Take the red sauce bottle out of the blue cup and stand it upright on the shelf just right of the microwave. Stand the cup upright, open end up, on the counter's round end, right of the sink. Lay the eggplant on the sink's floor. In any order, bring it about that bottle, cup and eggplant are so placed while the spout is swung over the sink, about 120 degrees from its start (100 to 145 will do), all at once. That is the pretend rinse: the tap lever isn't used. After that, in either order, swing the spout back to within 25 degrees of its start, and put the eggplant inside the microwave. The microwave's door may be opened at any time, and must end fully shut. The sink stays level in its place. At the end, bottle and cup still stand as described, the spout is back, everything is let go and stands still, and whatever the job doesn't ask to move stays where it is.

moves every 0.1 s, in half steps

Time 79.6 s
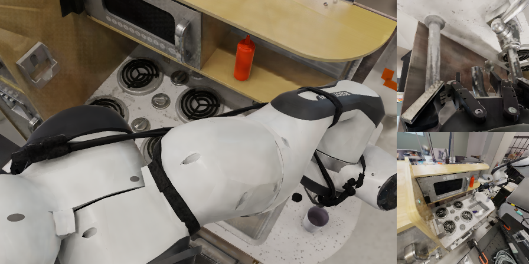C561 R560696367482565574403500477054e479592278

R498500495
R495502496
R495502496
R494502498
R496500498
R496500498
R497500497
R497500497
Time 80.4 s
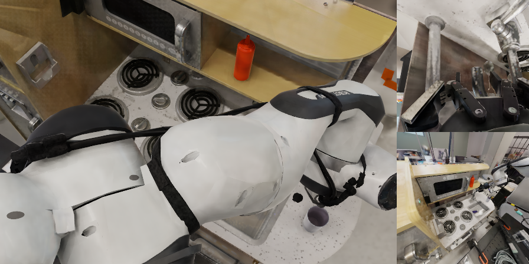C561 R560696367482565573403500476054e479592279

hold
hold
hold
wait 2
R500496500500500500460
R500496500500500500460
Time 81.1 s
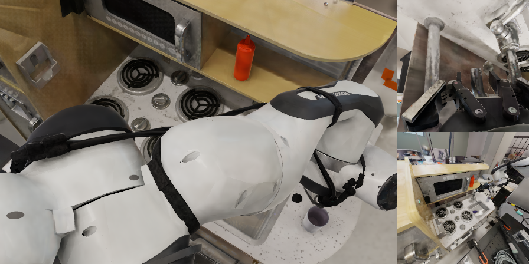C561 R560697366481565573403499476046e479592279

R500496500500500500460
R498498499500500500460
R498498499500500500467
R498500499500500500477
R501500498498502499479
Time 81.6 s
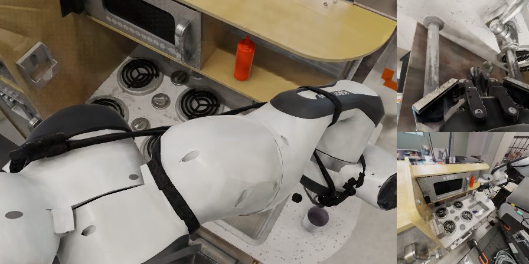C561 R560696366481565573403499476021e478591279

R501500498498502499479
R501500498498502499479
hold
hold
hold
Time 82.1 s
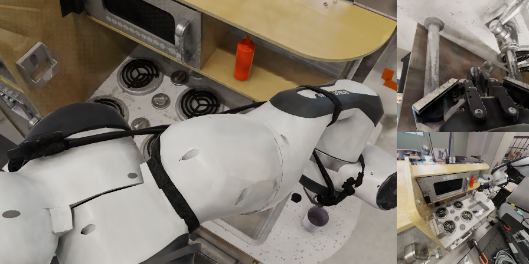C561 R560696366482566573403499477021e478590279

hold
R501500487500508500490
R499500476500516500490
R493500454500528500490
R486498434500538500490
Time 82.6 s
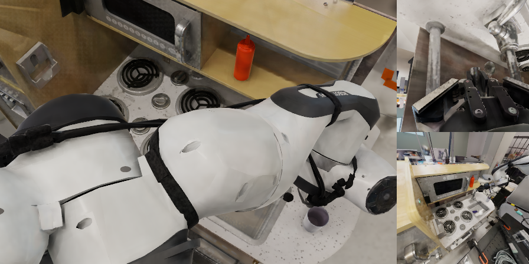C561 R560696364489566574401499486021e478585278

R473498420500542500490
R458498407500540500490
R438498408500526500514
R425498415500514500512
R412498436500504500513
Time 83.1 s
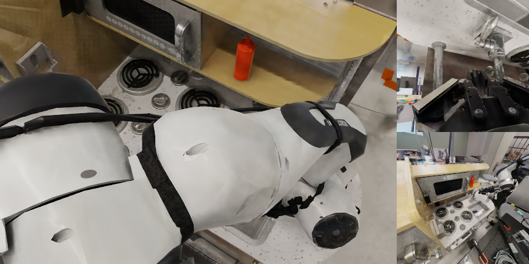C561 R554697351505566575400498509025e477570272

R407496458501500498512
R409490484
R417488503502496494500
R436486513504494495500
R451486519504494495500
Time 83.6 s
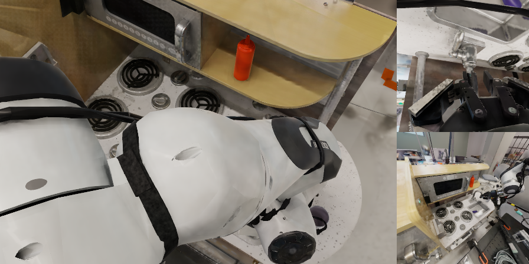C561 R538698345505567574400497509033e475562268

R467486523504496495500
R478488523505498493500
R483488525505498493500
R488488523505498493500
R498488521505498493500
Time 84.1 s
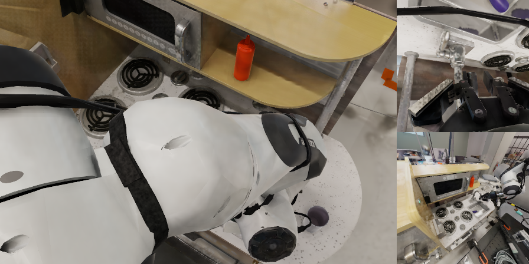C561 R531697346504568574400497508033e473559268

R500488522505498493500
R502490522505498493500
R501490524505498493500
R501490524505498493500
R506490522505498493500
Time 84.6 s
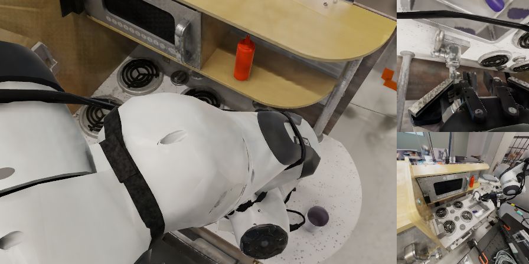C561 R528697347504568574400497508033e473558268

R509490521505498493500
R514490519505500493500
R516490519505500493500
R516490519505498493500
R516490519507498494500
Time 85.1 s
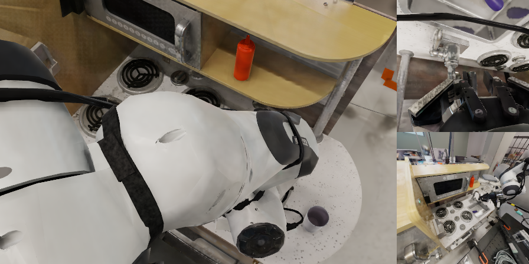C561 R527697348504567574400498508033e473558268

R517492518506498496500
R516494513
R516500509
R510504506
R505508504
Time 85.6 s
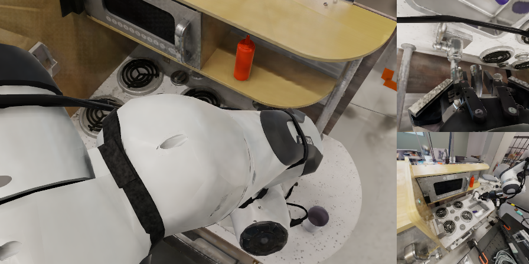C561 R530695349506566575400500508033e473558267

R501510503
R499510502
R499508502
hold
hold
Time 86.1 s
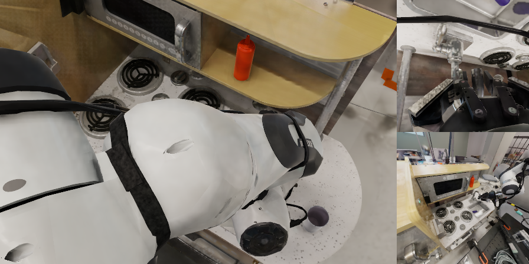C561 R530696350506566575400499508033e474559267

hold
R497496501
R496496500
R496498498
R496498498
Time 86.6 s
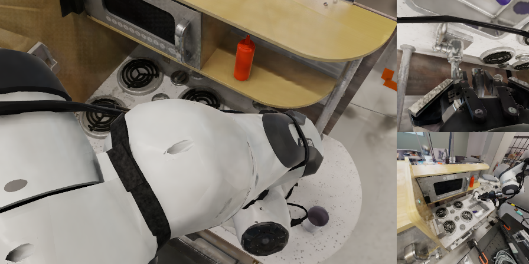C561 R530696350505565575400499507033e474559267

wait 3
R499498487500502500508
R499498476500502500508
R500498446500502500505
R500496422
R498494430
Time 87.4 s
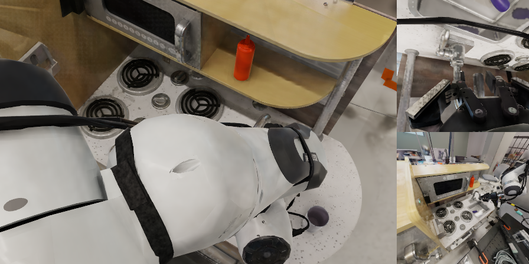C561 R531697344506565576400499509040e474559264

R490480435498496499500
R479466446498494499500
R455436484496486498500
R437410517496482498500
R421388545496480498500
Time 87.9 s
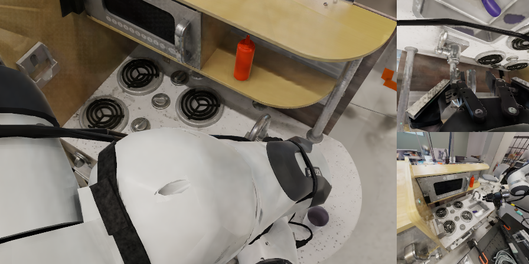C561 R527691340502564577400500502040e471553261

R410378562494480500500
R405374569493480501500
R404376566492480503500
R406378561492480503500
R409380558493482501500
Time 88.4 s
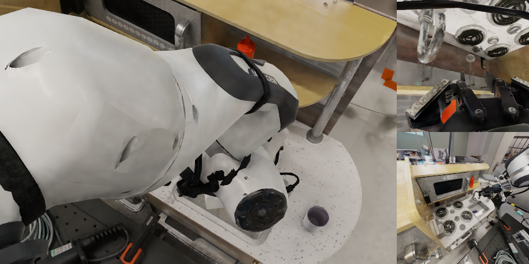C561 R512670355491565575401501487040e459539265

R412382557495482502500
R412382557495482502500
R422400559495486502500
R436420556495490502500
R452446543495494502500
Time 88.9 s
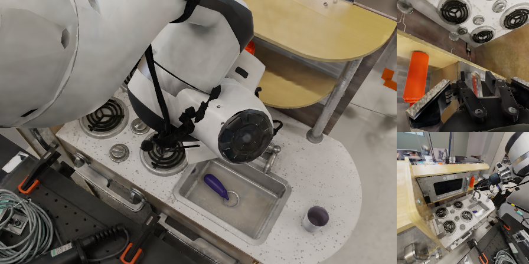C561 R499652368482566573403501475040e446529267

R466468540
R478484538
R484490539
R494492534497506501500
R499494534498506499500
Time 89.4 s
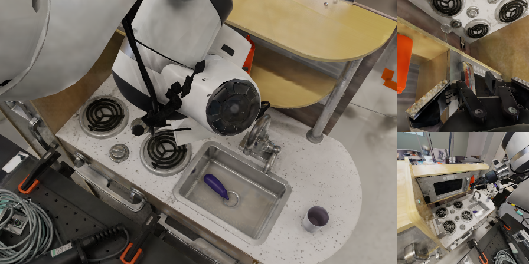C561 R493650373479566572404500472040e444528269

R503496534496508498500
R505498535498508499500
R505498535497508501500
R506500533497508501500
R508500533497508501500
